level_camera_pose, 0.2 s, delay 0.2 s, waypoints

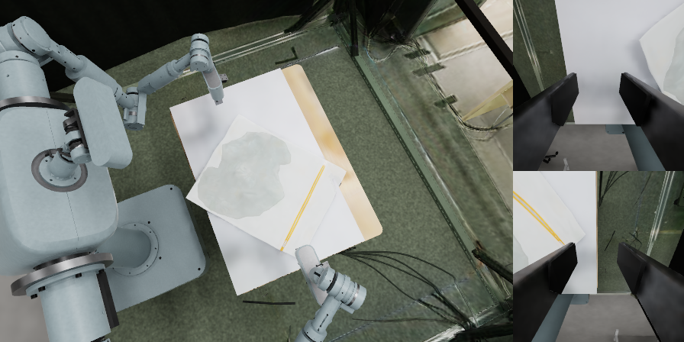R 152 1019 -34, 2 100 1, 38 1 -92, 54. L -163 1063 613, 2 100 0, 39 0 -92, 55. Camera 1168, -1 96 28, 100 1 0
R538755242502600501538501408054 L459766403502600500539500408055

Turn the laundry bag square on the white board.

R553773253500600501538501407027 L460775386502600500539500408027
